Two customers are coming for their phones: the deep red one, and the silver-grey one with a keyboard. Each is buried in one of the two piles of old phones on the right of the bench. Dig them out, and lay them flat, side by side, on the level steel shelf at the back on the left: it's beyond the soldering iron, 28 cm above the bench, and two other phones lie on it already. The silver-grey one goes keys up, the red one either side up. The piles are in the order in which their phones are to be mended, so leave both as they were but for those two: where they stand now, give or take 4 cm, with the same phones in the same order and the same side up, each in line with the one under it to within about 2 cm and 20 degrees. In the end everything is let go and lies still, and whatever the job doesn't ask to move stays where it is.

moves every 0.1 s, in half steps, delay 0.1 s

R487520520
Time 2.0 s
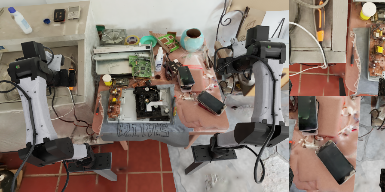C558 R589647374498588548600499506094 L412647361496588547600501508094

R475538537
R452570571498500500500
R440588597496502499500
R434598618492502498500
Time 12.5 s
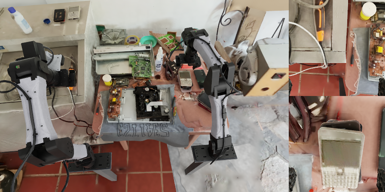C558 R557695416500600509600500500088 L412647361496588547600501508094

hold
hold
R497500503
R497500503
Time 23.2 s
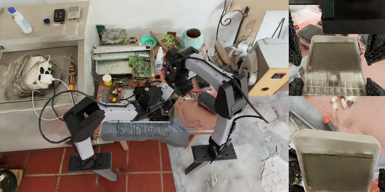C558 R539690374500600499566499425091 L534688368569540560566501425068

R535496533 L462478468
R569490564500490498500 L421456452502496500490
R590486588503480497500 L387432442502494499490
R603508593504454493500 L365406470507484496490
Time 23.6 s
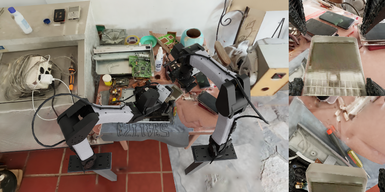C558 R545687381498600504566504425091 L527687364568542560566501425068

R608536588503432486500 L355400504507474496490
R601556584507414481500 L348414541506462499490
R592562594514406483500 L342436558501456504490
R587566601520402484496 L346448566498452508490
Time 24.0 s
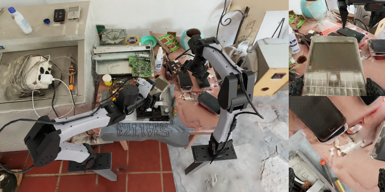C558 R562688394499600508583505445091 L507667365563534570574500433068

R589574602520402484500 L349442571501450506490
R590580604518408484500 L354418576506448501490
R588582606518410486500 L356398578511446498490
R570574593514428491500 L356390578513446497490
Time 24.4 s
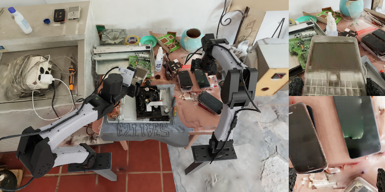C558 R578695407500598518599503485088 L484661378543537582588501453068

R554558583512446495500 L354390576513446497490
R523534565510464500500 L355398574511448498490
R505518548510478502500 L357408574506450499490
R494514532507486504500 L367422573504456501490
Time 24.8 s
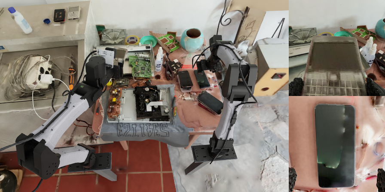C558 R587702415500598521600499509088 L462643392520530593598500478068

R494516523503492505500 L372432568501460502490
R495518521503496505500 L394442555501470502490
R495518521 L414450543501478502490
R498516518 L450468521500488502490
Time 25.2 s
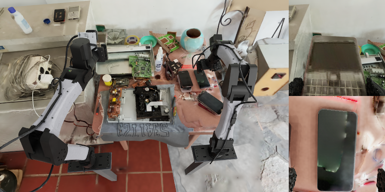C558 R587702417498597523599499513088 L443633404501528596600500499068

R499514512 L478482507500494502490
R501506506 L496490499
L499490498
L498488500
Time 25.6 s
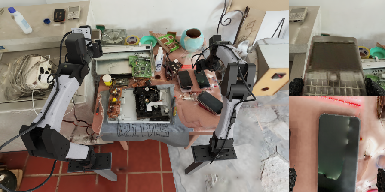C558 R586704419496597523599500513088 L438631406497530595600500503068

L498484500
L498484500
L498488500
L498494500
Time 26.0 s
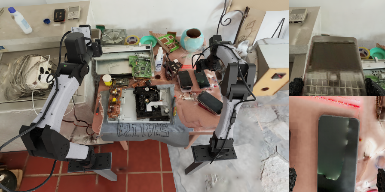C558 R587704419496597524599500513088 L438630406497529596600500503068

hold
hold
R502526492 L477498517
R503554486500504500500 L454500536
R502578482 L422502566
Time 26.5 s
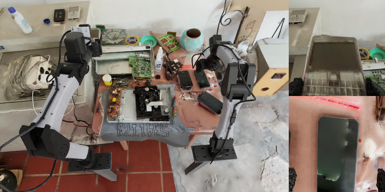C558 R587705419497597524599500513088 L437629407497529596600500503068

R502586482 L401506585498500501490
R501566496 L400504599496504499490
R501556502 L407504603496506499490
R500544498 L422512602492508500490
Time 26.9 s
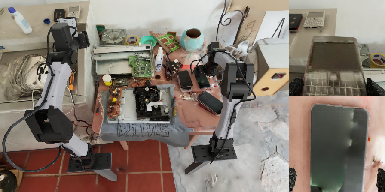C558 R587716417497597524599500513088 L418630422491531595600500509068

R500532492 L430524600488506499490
R501522488 L456540598484506498490
R499520485 L473556596482506498490
R500520484494502501500 L490568582482506498490
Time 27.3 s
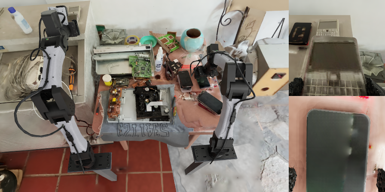C558 R587718419497596526599500513088 L405631440490532594599501510068

R498520481494502501500 L497574571484504496490
R500518484494502501500 L502574550486502497490
R499512487 L503568538490502498490
R501504496 L503554523492502498490
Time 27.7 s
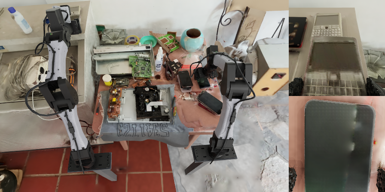C558 R587720417497597524599500513088 L403640451491538592600500510068

L504540517
L505526512
L506518510
L506518510
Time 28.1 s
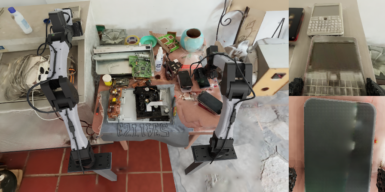C558 R587720417497597524599500512088 L403644453491540591600500510068

L506518510
L506518510
L506518510
L506518510
L506518508
L507518506
L505514503
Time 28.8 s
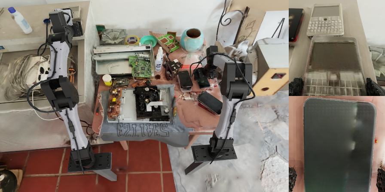C558 R587720417497597524599500512088 L402645453491540591600500510068

L506506501
L506504499
L506504499
L504502499
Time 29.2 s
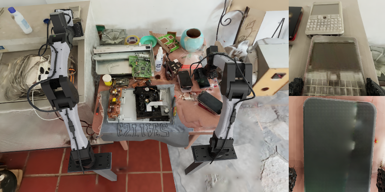C558 R587720417497597524599500512088 L403646454491540591600500510068

L504502499
L500502498
L500502498
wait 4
R500500500500500500467 L500502498498500500514
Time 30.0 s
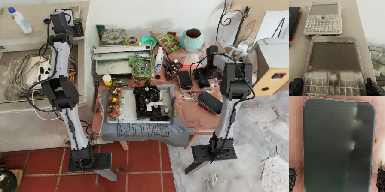C558 R587720417497597524599500512088 L403646454492539591600500509068

R500500500500500500467 L500502498498500500513
R500500500500500500483 L500502498498500500510
R498500500500500500488
R498500500500500500488
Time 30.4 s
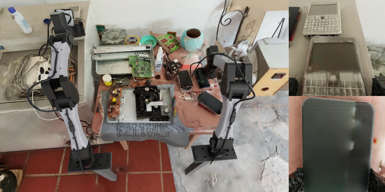C558 R587720417497597524599500512067 L403646454492539592600500509080

R500500500500500500488 L499504498
R500474500 L500492482
R498448500 L502478466
R484402500 L500456432
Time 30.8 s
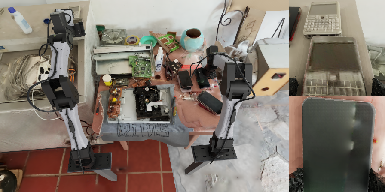C558 R587720416497597523599500512067 L403646454492540591600500509080

R469362501 L500430397
R423370494506496499490 L490400364508500502500
R381388482509494498490 L475380348516502502500
R360426468507492498490 L466394350517502504500
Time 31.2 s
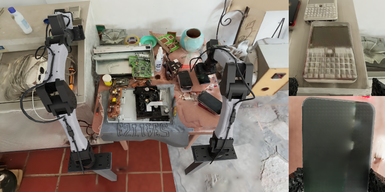C558 R582710417496598521599501512067 L406643441494544590600499507080

R367450472509496498490 L455416364516500504500
R414480481511502498490 L464444393512500503500
R451502488511508498490 L477462416507502504500
R484504500513508497490 L488474446505502503500
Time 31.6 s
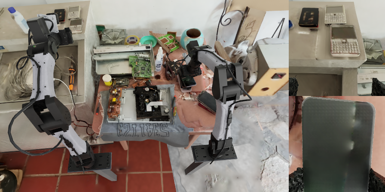C558 R561710411495598517598502519067 L400630422493539592600499508080

R492506508513506499490 L494484464
R495502505511504498490 L494492474
R496500501507502498490 L494496476
R494498501507500498490 L492494475
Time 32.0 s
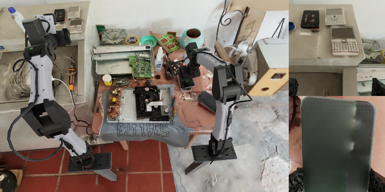C558 R560711412495598521599501515068 L400629419495538593600499506080

R494498501507500498490 L492492475
R494500501506500499490 L493488480
R494500501506500499490 L496486485
R494498501 L498492493
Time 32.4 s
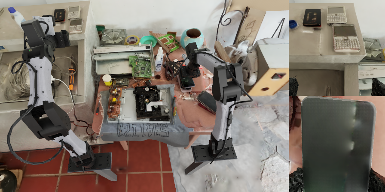C558 R560711412496598522599501515068 L399628417494538592600499507080

R494498501
R494498501 L497504503
R494500501 L499504504
R494500501 L499504504
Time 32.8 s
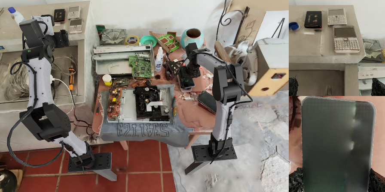C558 R560711412496597522599501515068 L399627416494537593600500507080

R496500501 L499504504
R494500501 L499504504
R494500499 L499504504
R496498501 L499504504
R496500501 L499504504
R494500501
R496500501
R496500499500500500516
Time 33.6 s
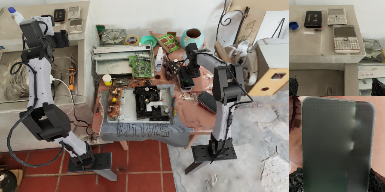C558 R560711412496597523599500515068 L399628416494537593600500507080

R496500499500500500516
R496498501500498500512
R499492506
R502490509
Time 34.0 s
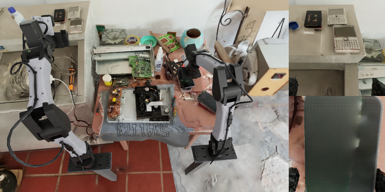C558 R559712411496597522599501515082 L399628416494537593600500507080

R500490508
R501466506
R501440506
R517408481502494500500
R535388451498486500500
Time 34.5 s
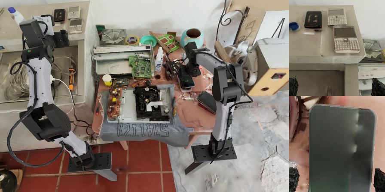C558 R559708413496597525599501515082 L399627416494536593600500507080

R555404408496472499500
R572418390498460500500
R575456378496450499507
R565486378492444500507
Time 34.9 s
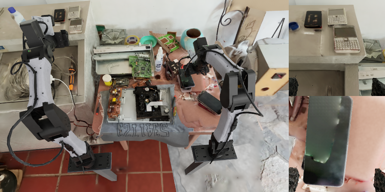C558 R567695404495596527597499524084 L399628416494537593600500507080

R555502384494440501508
R550502387495436503500
R552496385497438503500
R552492385499438504500
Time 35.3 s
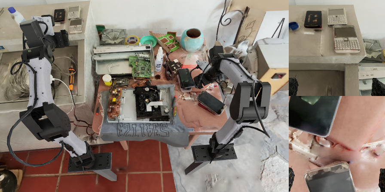C558 R579696388491597522589498546092 L399628416494537593600500507080

R542494395499450506500
R529496404497460505500
R508496434496472507500
R493498453496480507500
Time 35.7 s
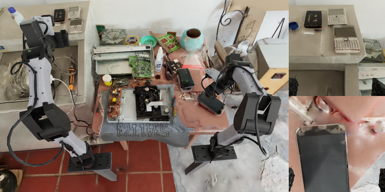C558 R589695375488597521579497561092 L399628416494537593600500507080

R485498468496486507500
R485498470496490509500
R486496472496492509500
R486494474496494507500
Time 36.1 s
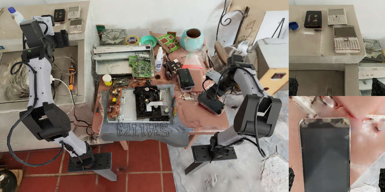C558 R589696374487597520576497565092 L399628416494537593600500507080

R489496477496496507500
R492498484497498505500
R496500491
R499502496
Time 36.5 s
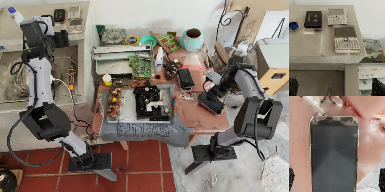C558 R588695371483597519574500567092 L399628416494537593600500507080

hold
hold
hold
R508526492500498498500
R516552483
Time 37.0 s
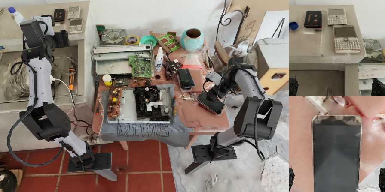C558 R588695370483597517574501567092 L399628416494537593600500507080

R517572488
R515572508509496498500
R511554530515496496500
R510544537515496496500
